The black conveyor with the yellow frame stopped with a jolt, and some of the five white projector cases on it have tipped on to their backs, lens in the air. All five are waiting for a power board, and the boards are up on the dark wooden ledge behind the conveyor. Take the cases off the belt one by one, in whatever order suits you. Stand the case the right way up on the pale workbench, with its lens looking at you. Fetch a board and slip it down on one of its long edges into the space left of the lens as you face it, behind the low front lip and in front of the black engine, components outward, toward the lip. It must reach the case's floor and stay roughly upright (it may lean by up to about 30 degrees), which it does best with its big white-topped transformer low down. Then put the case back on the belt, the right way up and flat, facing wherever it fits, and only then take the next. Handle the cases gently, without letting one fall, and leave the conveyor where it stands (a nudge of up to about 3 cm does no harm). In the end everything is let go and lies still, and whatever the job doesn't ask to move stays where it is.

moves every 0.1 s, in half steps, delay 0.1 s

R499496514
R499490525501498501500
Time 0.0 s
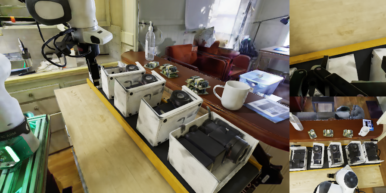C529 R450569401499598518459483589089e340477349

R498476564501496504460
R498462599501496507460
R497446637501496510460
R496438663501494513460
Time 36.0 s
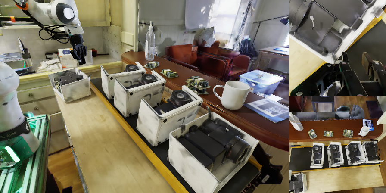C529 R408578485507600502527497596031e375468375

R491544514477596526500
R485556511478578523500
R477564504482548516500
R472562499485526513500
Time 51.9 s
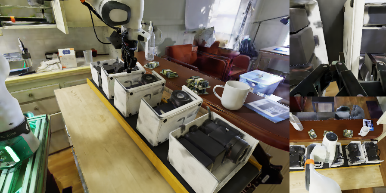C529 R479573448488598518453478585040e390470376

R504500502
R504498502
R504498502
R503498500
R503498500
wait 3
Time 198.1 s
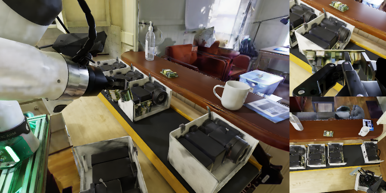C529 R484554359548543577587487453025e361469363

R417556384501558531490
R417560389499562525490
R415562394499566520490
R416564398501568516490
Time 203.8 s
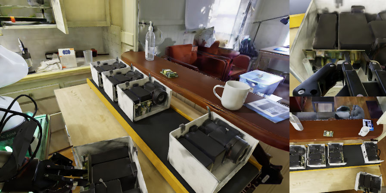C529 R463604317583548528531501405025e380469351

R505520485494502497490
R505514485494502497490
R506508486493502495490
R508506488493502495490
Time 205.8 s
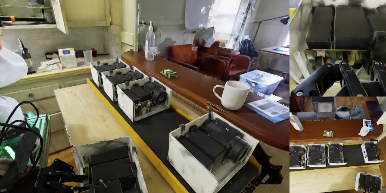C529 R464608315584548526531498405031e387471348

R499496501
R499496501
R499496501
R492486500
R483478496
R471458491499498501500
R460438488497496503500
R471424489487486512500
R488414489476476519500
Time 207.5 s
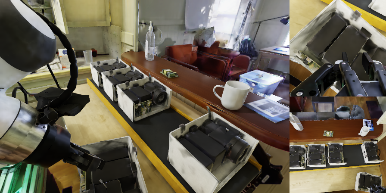C529 R476584315542583536583480449031e372468359

R612482493450418540500
R607490490450418543500
R598504487447422545500
R590514486444424545500
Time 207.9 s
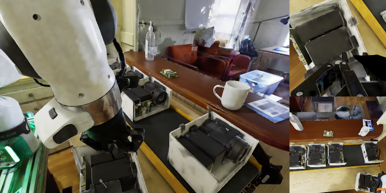C529 R490580317513596523599489493031e386469358

R573532485451438539500
R557546486462452532500
R533550483476472521500
R516546482487484512500
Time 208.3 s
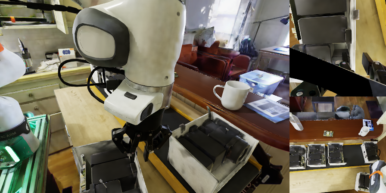C529 R499584317492600503597507523031e400472357

R509526483491494505500
R511508488493496501500
R513496488494496500500
R515492489494496497500
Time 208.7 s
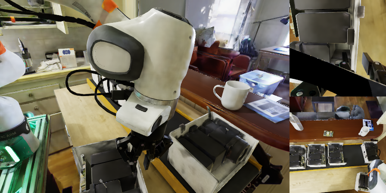C529 R499591316486599498595514527031e406475356

R513494491496496498500
R510494491496496498500
R510496493
R509498495
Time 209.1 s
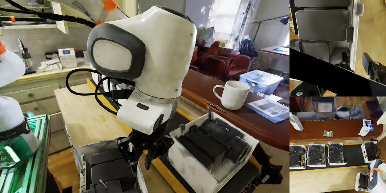C529 R500590315486599497595514528031e406475356

R507502499
R504502502
hold
hold
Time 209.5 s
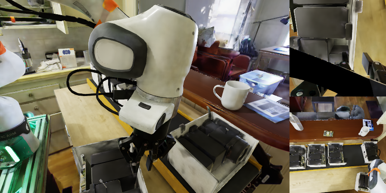C529 R501590315487599496595514528031e407475356

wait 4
R496520498
R494540497500498500500
R492562497
R486576496
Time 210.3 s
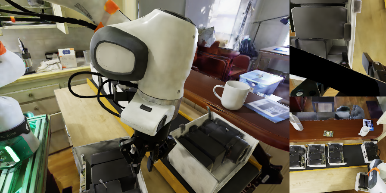C529 R502592315487599496595513529031e408476356

R486558496500498500481
R486534496500500500481
R489512497500500500484
R490500498500500500495
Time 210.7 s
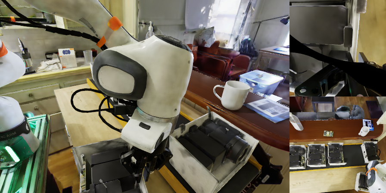C529 R501600315486599496595514529015e411477355

R492498500
R493498501
R493498501
R493496501
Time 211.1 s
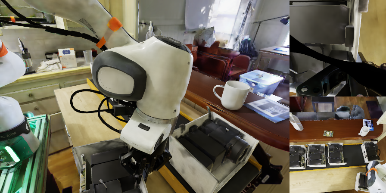C529 R501601314486599496595514529013e411477355

R493498501
R493496501
R494496500
R494508500
R494522497
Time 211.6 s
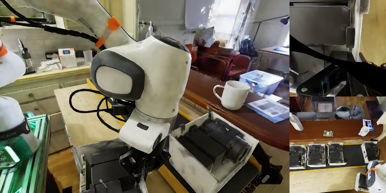C529 R500600315487599496595514529013e410477355

R494536497
R494544497
R499544496
R500542494
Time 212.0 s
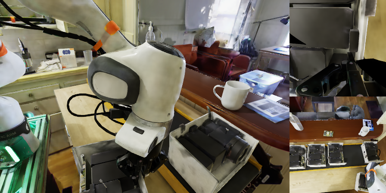C529 R499604315487599496595513529013e410477355

R503532494
R505522493
R506516495
R506512495
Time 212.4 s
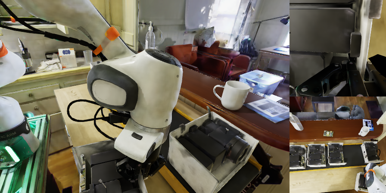C529 R498607315487599495595514529013e412478355

R506512495
R506512495
R506512495
R506508495
R507504496
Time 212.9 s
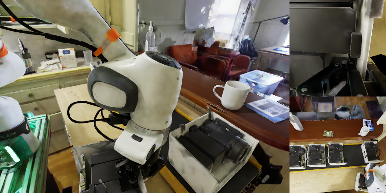C529 R498608315487599495595514529013e412478355

R509500498
R506498500
R504496502
R501496504
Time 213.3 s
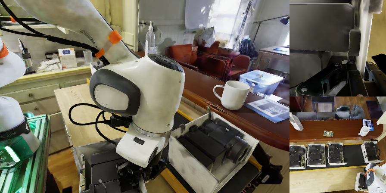C529 R499608314487599495595514529013e414479355

R498498504
R497498506
R497498506
R497498506
R497498506
R498498504
R498498504
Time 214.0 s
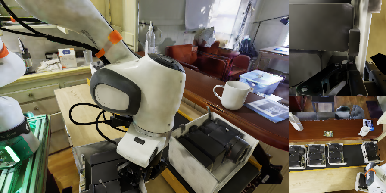C529 R499608314487599495595514529013e414479355

hold
hold
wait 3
R500498503500500500488
R500498503500500500488
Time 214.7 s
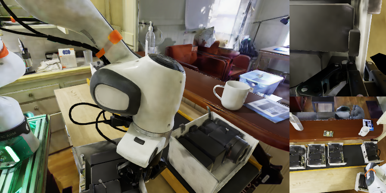C529 R499608314486599496595514529012e414479355

R501498501500500500489
R501498501500500500493
R501498501500500500493
R501498501500500500493
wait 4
R501480501
R500462500500500503493
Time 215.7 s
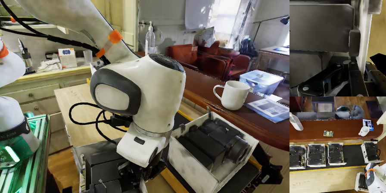C529 R499608314486599496595514529008e413479355

R500430503498498504493
R500400503497496506493
R503380519497484503493
R505368536496472501493
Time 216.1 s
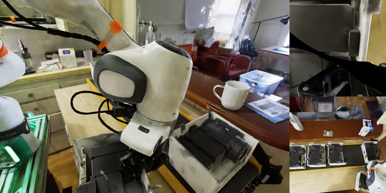C529 R500600316484599496594516531008e411477356

R507360564494454500493
R507352585493440501493
R507352601493430501493
R507352607492426500493
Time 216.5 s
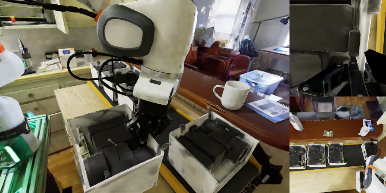C529 R502581329486599494585515551008e402473360

R511366608493424498493
R516378607493422498493
R524398610492422500493
R532414614490422498493
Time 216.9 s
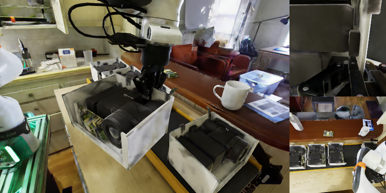C529 R504561351490599490559514580008e393470365

R543436617490422498493
R551452616490422498493
R557472611490422498493
R564488604490422498493
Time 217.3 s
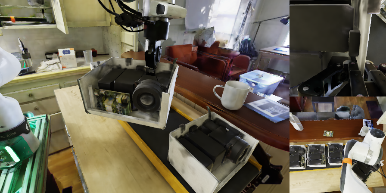C529 R508551373496599488523513597008e392470368

R570508596490424498493
R576522590492424497493
R582538579493426495493
R584546572495428494493
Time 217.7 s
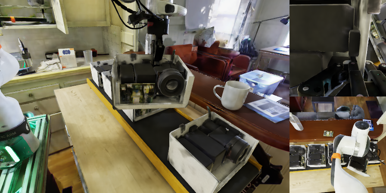C529 R512551392500599487484513598008e396471371

R581554557493438493493
R574558544493446493493
R567566526493458493493
R557570513495468491493
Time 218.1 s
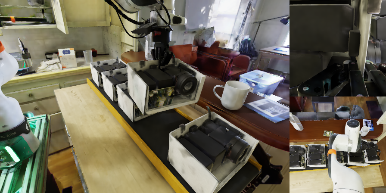C529 R519560404504599488454512588008e403473374

R550578498495480491493
R542584489495488491493
R533588483493494490493
R529590479493496490493
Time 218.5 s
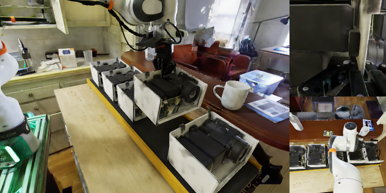C529 R522571406505599489446512583008e409476375

R530572476495496491493
R528552472498498491493
R528528475498500491493
R527510476498500491493
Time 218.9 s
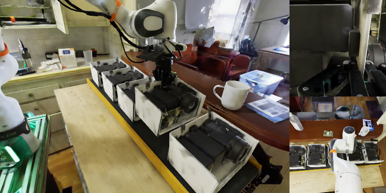C529 R523582406504599489445512582008e413478375

R524502479496500490493
R522498480496498490493
R522498480496498490493
R522500480496498490493
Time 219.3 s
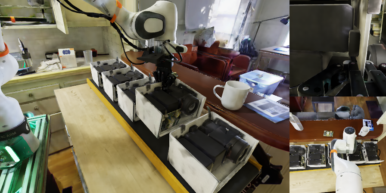C529 R524583405505599489445512583008e413478375

R518516481496500493493
R511534485
R505546493
R503554497
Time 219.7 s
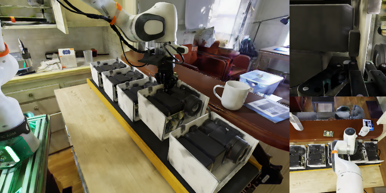C529 R526585403508599488445515582008e414478375

R503554500
R504550502
R504544502500502500493
R504538502
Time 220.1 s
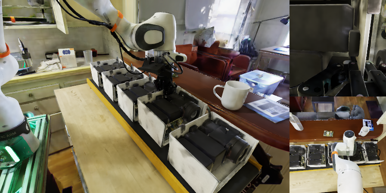C529 R526593403508599488444514581008e416480375

R504534499
R504530499501504499493
R504528499
R503528500
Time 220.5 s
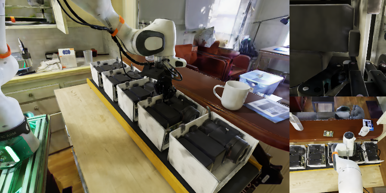C529 R526597403507599488444514581008e418481375

R503526500
R503530500
R503528500
R501526499
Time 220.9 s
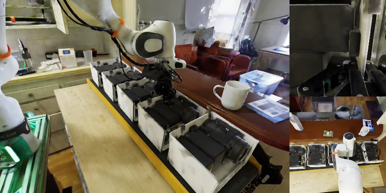C529 R526598403508599489444514581008e419481375

R501526499
R501526499
R501526499
R501526499
R501526499
R501526499
R501514499500502500515
R500500500500500500515
R499488501500500500515
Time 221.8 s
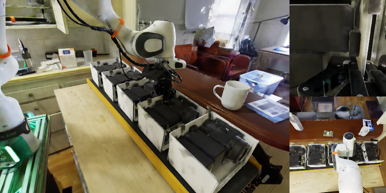C529 R526598403508599489444514581013e418481375

R496478501500500500505
R491456505
R487436506
R484422503512500511500
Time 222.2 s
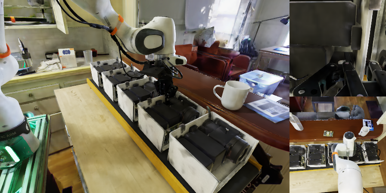C529 R527594403510599489444515581023e417480375

R483416502523500517500
R491418490548498527500
R500422476565498533500
R524436449566496532506
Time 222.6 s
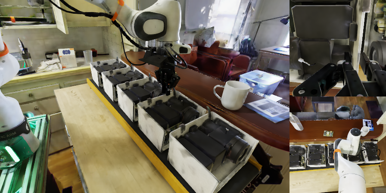C529 R526580402504600501444501583023e413478372

R543448431562496527506
R568468417544496519505
R587486405529496514500
R596504406505496506500
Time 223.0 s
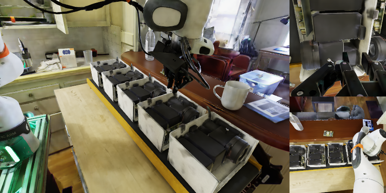C529 R531569387494596526445475580029e417480365

R597512407489496499500
R588522418461496489500
R576528426439496480500
R562544449439500480500
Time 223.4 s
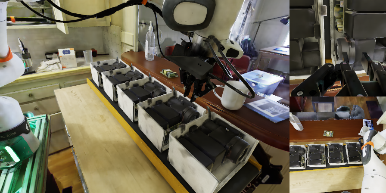C529 R543569369498599516443485581029e425486362

R545560473447502480500
R525570489468502488500
R510574491483504496500
R503556492494504500500
